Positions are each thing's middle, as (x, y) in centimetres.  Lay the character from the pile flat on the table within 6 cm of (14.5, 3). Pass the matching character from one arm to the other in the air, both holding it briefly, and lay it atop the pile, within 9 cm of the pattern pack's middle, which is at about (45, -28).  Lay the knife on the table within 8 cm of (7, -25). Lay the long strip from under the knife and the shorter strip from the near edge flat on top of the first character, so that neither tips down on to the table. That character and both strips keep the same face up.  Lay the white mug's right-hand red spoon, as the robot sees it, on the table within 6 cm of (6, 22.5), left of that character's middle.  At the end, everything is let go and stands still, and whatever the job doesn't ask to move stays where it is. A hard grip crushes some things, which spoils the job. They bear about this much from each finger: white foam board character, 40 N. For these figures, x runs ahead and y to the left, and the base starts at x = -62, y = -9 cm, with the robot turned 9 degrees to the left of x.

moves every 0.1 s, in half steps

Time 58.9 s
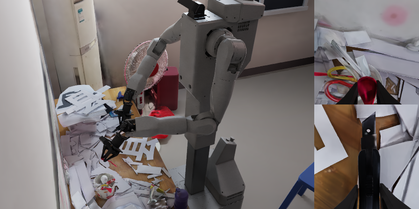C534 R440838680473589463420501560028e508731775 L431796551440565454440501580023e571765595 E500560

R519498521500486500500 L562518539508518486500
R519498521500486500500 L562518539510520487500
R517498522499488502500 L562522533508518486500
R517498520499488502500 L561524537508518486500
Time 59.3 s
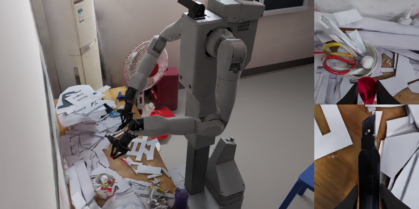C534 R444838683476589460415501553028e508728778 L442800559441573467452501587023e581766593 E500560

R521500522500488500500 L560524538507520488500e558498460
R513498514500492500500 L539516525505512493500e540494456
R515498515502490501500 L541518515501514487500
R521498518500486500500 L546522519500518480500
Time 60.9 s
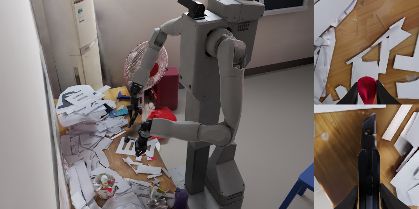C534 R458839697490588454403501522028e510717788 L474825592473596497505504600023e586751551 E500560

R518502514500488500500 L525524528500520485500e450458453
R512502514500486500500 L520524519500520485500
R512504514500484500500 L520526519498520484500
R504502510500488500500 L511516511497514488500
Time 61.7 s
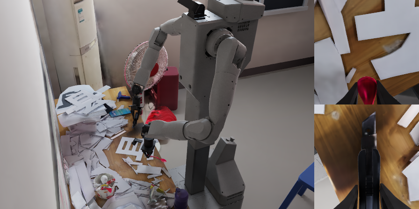C534 R463843703495589454401501512028e510716788 L488841605496600502530499595023e566739542 E500560

R509520499 L480518496
R506518496 L493528495e475488502
R506514496 L504528502e474486500
R504510500 L497516501
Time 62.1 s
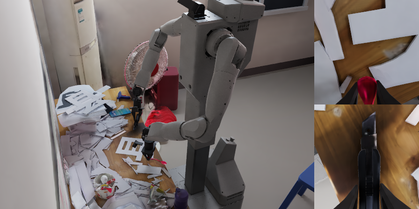C534 R464846702496588453401501511028e511718787 L489847605497600502531499595023e562738543 E500560

R503510503 L484506497
R504508502 L486506496
R504508500 L494510498
R505508498 L498512499
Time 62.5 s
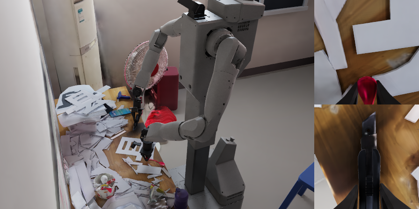C534 R464848703495588453401501512028e511719787 L486848605495600502530500596023e560739544 E500560

R504508500 L500512500
R506506500 L500508500
R506502500
R504500500
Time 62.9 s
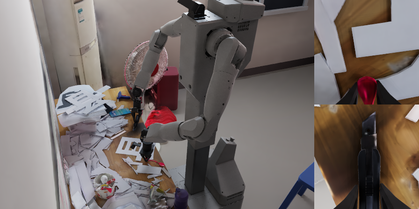C534 R464848702495588453401501512028e511720786 L486850605495600502530500596023e560739545 E500560

R504500500
R504502502
hold
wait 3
L499496493500494500500
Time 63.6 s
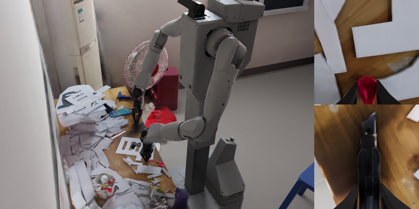C534 R464849702496588453401501511028e511720786 L486850605495600502529500596023e560739545 E500560

L497496488500490500500
L501500492501492498500
L501500492
L500498494
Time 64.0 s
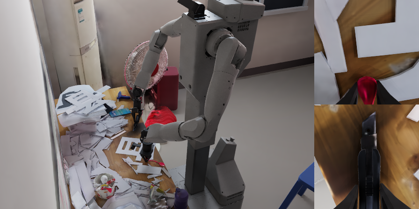C534 R464849703495588453401501511028e511720786 L486850605495600502526499597023e561740545 E500560

L500498494
L500498494
L502498496
L501498498
L500498500
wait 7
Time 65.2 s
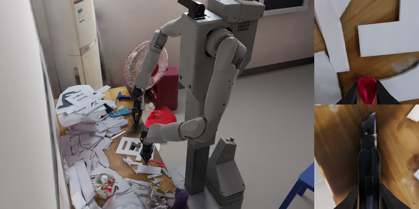C534 R464849703495588453401501511028e511720786 L486850604495600502526499597023e561740545 E500560

R500498500500500500514 L500496500500500500519
R500498500500500500512 L500496500500500500519
R500498500500500500507 L500496500500500500512
hold
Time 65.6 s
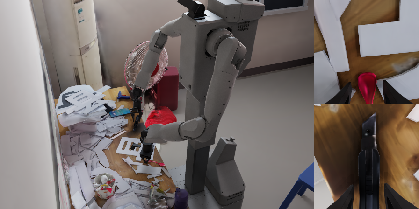C534 R464849702495588453401501511039e511720786 L486850604495600502526499597041e561739544 E500560

hold
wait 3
R493454491 L510456491
R485410483 L520416484
R468424467507514499500 L532434476503516503500
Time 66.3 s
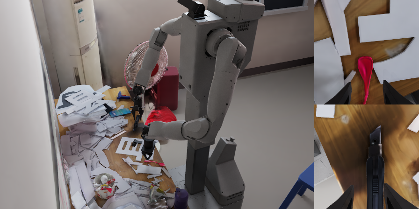C534 R465841700497589454401502512039e510717788 L489841604495600503527498596041e564737540 E500560

R443460461514530497500 L535470465500532504500
R444488444513530495500 L538490455498534506500e510450450
R458496430508526491500 L539492458500530504500
R466498438508522492500 L530490465500524504500
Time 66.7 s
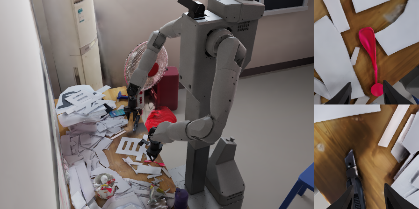C534 R455838691492593465405504532039e507722782 L499840597494600505548499587041e568728530 E500560

R459500443509522495500 L527490462500524504500
R449496441509524495500 L533490464500526504500e540478471
R449494446509522495500 L527490466500524504500e547486476
R455494437509522495500 L547500466501522503500
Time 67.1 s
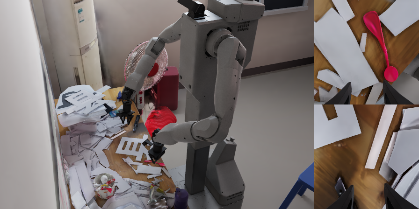C534 R445839682491596474412504547039e505731772 L502838590490599506563501577041e574724525 E500560

R455498437509526493500 L563506468503526499500
R460498442507522494500 L547498470502524501500e542480479
R462496441507522494500 L522490464500524506500e545486482
R464498448509522493500 L523494471500524506500
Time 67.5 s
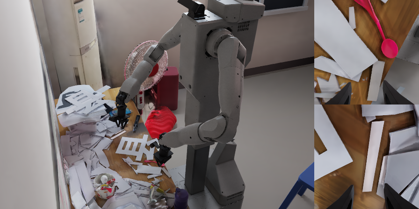C534 R437839672491598483422504562039e502740759 L511839584489599509576503564041e581720520 E500560

R466500453509520495500e451498442 L545504480501522498500
R474490463503512497500 L524498489500512500500e532498496
R471496477502506501500 L501502487501506503500e534514506
R473510491504506502500e468486478 L506516492501504503500
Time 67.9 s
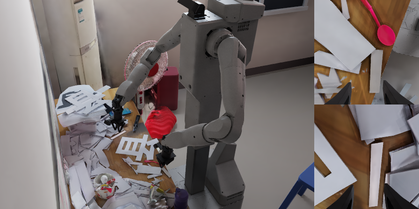C534 R433841666492599486427503569039e497741751 L513839580488599510582504558041e586719519 E500560

R485518494e465482481 L533528499502504496500
R486506487 L530524502500504496500
R472496488499504502500 L510514498e529522512
R481500488 L502510496500504500500e537526516
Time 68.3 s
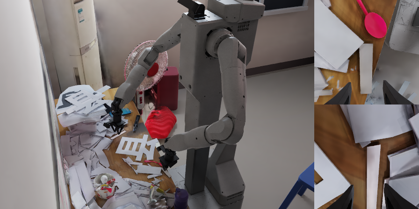C534 R432844665492599489429502570039e493739748 L516842580489599510583503556041e589721520 E500560

R491506490500504500500e473482486 L512516498e535524515
R493508491e469478487 L533524503502504496500
R483498493 L533520505
R473488497 L509506499
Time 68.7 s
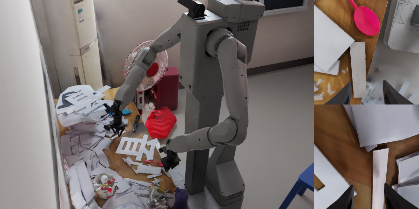C534 R432847663493599489429503571039e490738746 L521846580491599511584501554041e593725522 E500560

R484488497 L497498497e509504504
R494494499 L494496498e507504503
R496496500 L504500500
R497496501 L512504503
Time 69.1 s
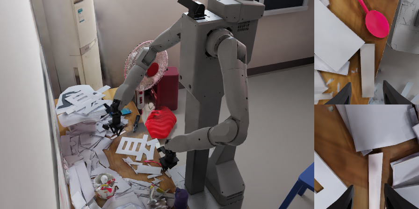C534 R431846663493599488430503571039e489738745 L518845579489599511584503554041e593725523 E500560

R497496501 L507502503
R498496499
hold
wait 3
R500508500 L503506493
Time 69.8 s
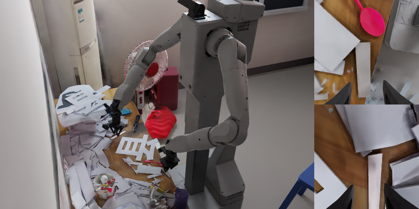C534 R430846663492599488430503571039e489738745 L519846579490599511584502554041e593725523 E500560

R498516499500498500500 L505514487500498500500
R497518501 L505516487
R502514496e479486487 L504514495
R502512494e477482488 L500512500e512514512
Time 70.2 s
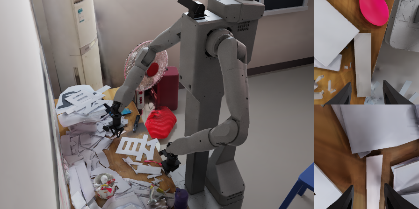C534 R432851664493599489429503570039e488737744 L520849577491599510584502555041e594726523 E500560

R490504498 L495512502e511518515
R486502498 L506516507
R496508498 L512518507
R504508495e487488490 L505510504
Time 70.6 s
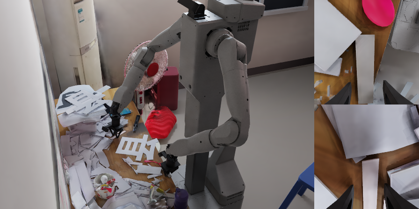C534 R429852664491599489429502571039e486736742 L520852577490599511583502555041e595728525 E500560

R506504496e485488494
L497500503
R506502502 L497500503
L497500503
R504500500 L497500503
L497500503
L498500504
L497500503
L497500503
hold
L497498503
L497498503
hold
R500500500501500498495 L498500504500500500495
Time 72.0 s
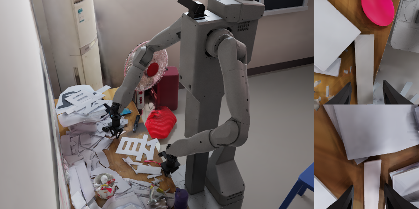C534 R429852663492599489429502570038e484735742 L520852577490599511583502555040e595729525 E500560

R500500500501500498495 L497502503500500500495
R496498498502500501491 L498502504500500500491
R498498499502498501491 L500500504500500500491
R500500500500498500491 L502500505502500501491
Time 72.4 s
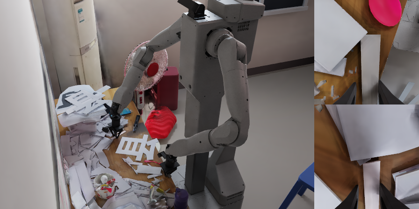C534 R430852663493599488429503571026e484735741 L519852576489599509583504555028e595729525 E500560

R499500502500500500491 L506500507503502499491
R498498504501500503491 L506500507503502499491
R496498505501500503491 L507500505500500500491
R498476504502500501492e488480512 L509490493500500500491
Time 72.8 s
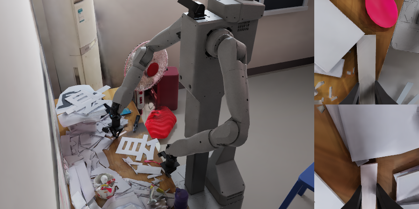C534 R430852662492599489429503570018e484734742 L519852577490599511583503555019e595728525 E500560

R499458502500500500495 L514482487500500500495
R495460502500500500495 L513482484500500500495
R487450501497500501505 L509454484498500499495
R493440497 L504424491500500500505
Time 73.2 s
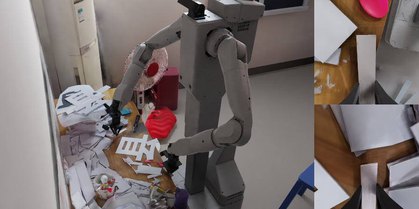C534 R430846664492599489428502570018e482731745 L523847576491599512584501555019e598726523 E500560

R498456495e484470517 L498440495
R494478500e485478505 L493474486
R490488498 L498494488
R495492496 L496494498
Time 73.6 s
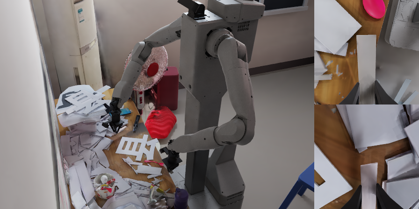C534 R430842664493599489428502569018e480728747 L522842574490599511584502555019e600722521 E500560

R498492495 L499496497
R500494496 L499496497
R499494497
R499496497
R499496497
R499496497
R498496499
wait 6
R509498489 L483498525500494500500
R517498475500498500500 L464496550500488500500
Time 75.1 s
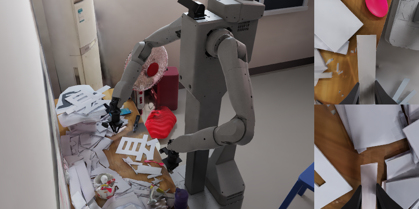C534 R430842663492599489429502570018e480728747 L521841575491599509582502558019e599723521 E500560

R523500466500494500500 L454496572502488501500
R523500471e485490483 L471500557502494501500
R522500474e481486483 L481502550501492498500
R514496473502496501500 L473500549501488498500
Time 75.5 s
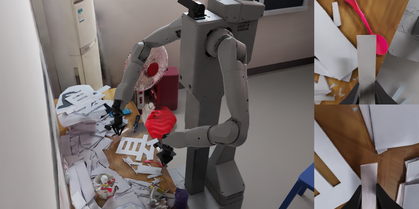C534 R435843658493599489427503568018e478728744 L513840586490599509577502564019e594730527 E500560

R510492465499494502500 L465504561501486498500
R510494472 L474500552502494501500
R518498473 L477500553502494501500
R522502474502496501500 L473502549500488500500
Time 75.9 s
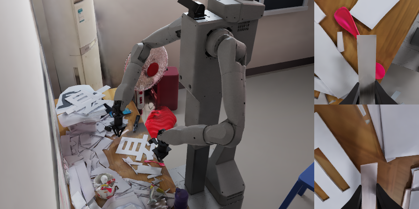C534 R436842653492599488426502567018e478728741 L506840595488599508572503569019e589736532 E500560

R528504470502494501500e492498479 L467504562501486498500e439512522
R524500475e490494483 L476500553503494499500
R518498473499494497500 L459490546501492503500e432492506
R513496469 L440486544498486506500
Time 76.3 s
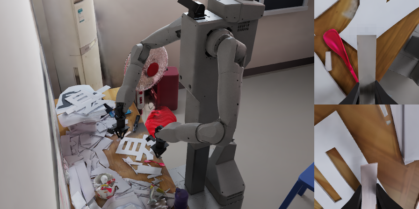C534 R440842648493599488423503564018e477728738 L503842605490599508566501575019e580738536 E500560

R516498468500494500500 L436486553498486504500
R516500477 L460490544
R518508479 L469496548502492501500
R518516479502496501500 L468504545500486500500e462514534
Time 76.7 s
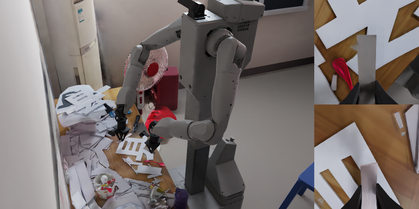C534 R442842642494599487422504563018e476729735 L494840613488599507559502581019e570740541 E500560

R517522481 L466508549500484500500
R520516484 L472498545502492501500
R516518494 L485512531e467498516
R508522501 L496528514e466492509
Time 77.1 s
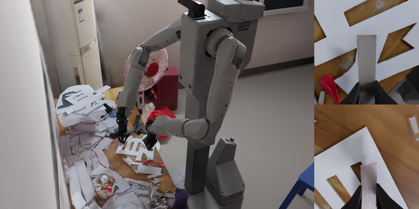C534 R444845639494599487422503562018e477731732 L491843622489599507555500584019e565743547 E500560

R505522504 L487528499
R507520503 L478516501
R511516500 L485514509
R509514499 L493512512
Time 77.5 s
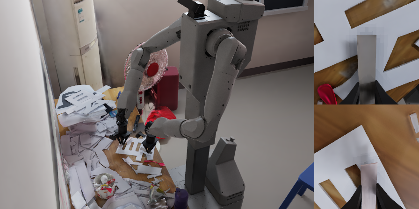C534 R444848639493599487422503562018e477732730 L488847621488599506554502584019e561743549 E500560

R508512501 L496512509
R507512503 L498514506
R508512501 L498514506e488498508
R508512501 L498510506e489496506
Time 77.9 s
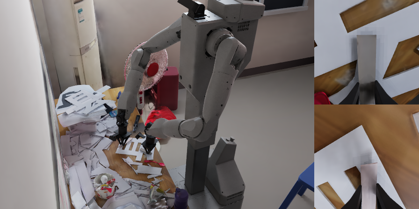C534 R444849639493599488422503562018e478733729 L488850623488599506554502584019e560743550 E500560

R508508501 L496504505
R508506501 L495500502
R507504503
R507504503
R507504503
